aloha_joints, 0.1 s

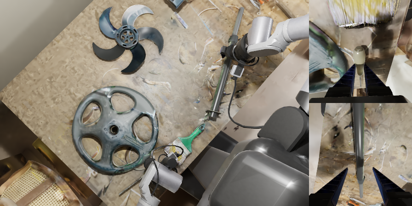R joints -44 -104 90 -110 96 -30 5, 179 -474 105, -2 6 -100, 96 29 0, 79. L joints -39 39 -76 -115 31 91 113, 199 147 28, 5 13 -99, -94 34 0, 26. Camera 307 -32 1166, 5 -8 -100, -83 -56 0
[-0.686, 0.684, -1.327, -2.009, 0.548, 1.591, 1.980, 0.25, -0.767, -1.815, 1.575, -1.924, 1.671, -0.532, 0.094, 0.76]

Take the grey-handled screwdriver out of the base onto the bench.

[-0.680, 0.675, -1.338, -1.986, 0.534, 1.576, 1.984, 0.00, -0.767, -1.814, 1.574, -1.923, 1.670, -0.532, 0.094, 0.75]
